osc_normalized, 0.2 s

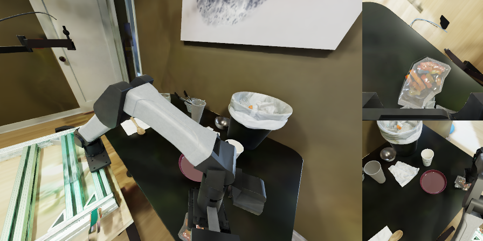R 209 -424 71, -15 -13 -98, -68 74 0, 48. Camera 34 -481 514, 57 60 -56, 76 -65 6

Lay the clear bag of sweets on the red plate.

[0.041, 0.008, -0.005, 0.034, -0.020, -0.198, -0.74]
